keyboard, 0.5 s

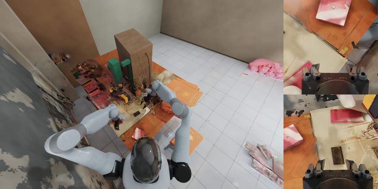R -27 975 605, -50 83 -24, -44 -1 90, 55. L -241 988 393, 1 100 0, -20 0 -98, 69. Camera 1111, -3 79 62, 100 3 0

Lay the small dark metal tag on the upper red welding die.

R> a43 f79 s7 i1 q8 l2
